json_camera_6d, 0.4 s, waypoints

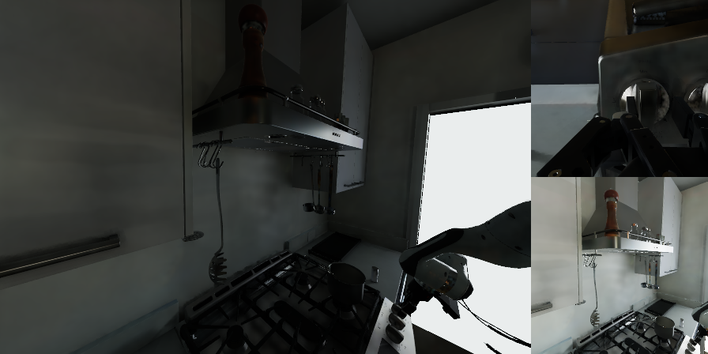R 600 584 729, -27 90 34, -71 5 -70, 39. Camera 677, 2 -100 -9
{"arm": {"position": [0.600, 0.584, 0.729], "rotation": [0.645, 0.433, -0.630, -0.715, 0.050, -0.698], "gripper": 0.039}}

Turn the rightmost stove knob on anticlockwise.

{"arm": {"position": [0.598, 0.589, 0.740], "rotation": [0.648, 0.442, -0.620, -0.708, 0.051, -0.704], "gripper": 0.035}}
